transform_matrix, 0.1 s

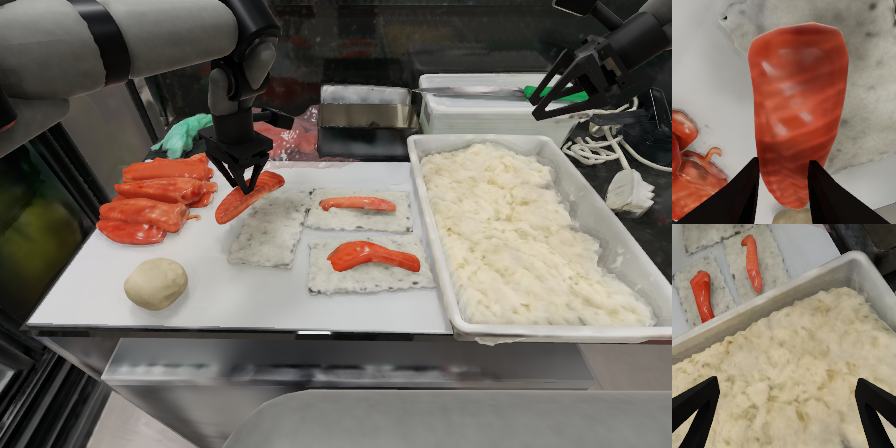R 528 -234 215, 10 64 -76, 90 -39 -21, 87. L 500 222 87, -7 8 -99, -62 -79 -2, 30. Base. Camera 66 60 444, 69 1 -72, 0 -100 0
right matrix: 0.434 0.895 0.103 0.528 0.656 -0.392 0.645 -0.234 0.618 -0.212 -0.757 0.215; gripper: 0.087
left matrix: 0.784 -0.617 -0.070 0.500 -0.611 -0.787 0.085 0.222 -0.108 -0.023 -0.994 0.087; gripper: 0.030
base: 0.000 0.000 0.000

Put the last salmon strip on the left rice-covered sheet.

right gripper: 0.088
left matrix: 0.829 -0.548 -0.109 0.483 -0.541 -0.836 0.086 0.214 -0.138 -0.012 -0.990 0.072; gripper: 0.027
base: 0.000 0.000 -0.001
